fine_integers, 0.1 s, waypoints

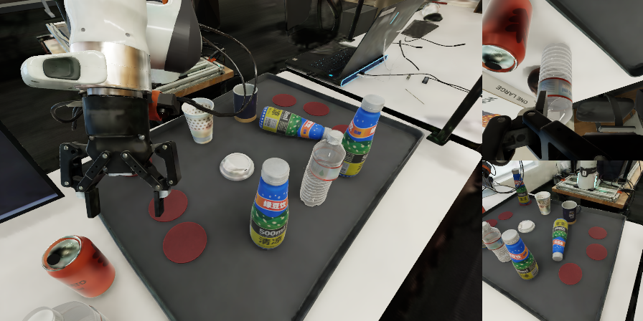R 700 -364 188, 44 -37 -82, 61 79 -3, 88. Camera 943 -350 477, -55 44 -71, 64 77 -1
69983,-36418,18846,8196,24209,-2966,8826

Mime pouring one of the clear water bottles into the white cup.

71798,-40506,19346,8648,23531,-3217,8840
